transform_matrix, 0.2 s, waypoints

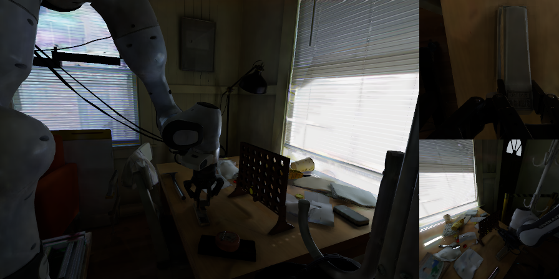R 445 205 65, 3 15 -99, 98 -19 0, 32. Camera 188 -392 430, 41 89 -21, 91 -42 2
matrix: 0.184 0.982 0.032 0.445 0.970 -0.187 0.152 0.205 0.155 0.003 -0.988 0.065; gripper: 0.032

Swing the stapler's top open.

matrix: 0.196 0.980 -0.009 0.447 0.979 -0.197 -0.055 0.210 -0.056 0.002 -0.998 0.098; gripper: 0.000
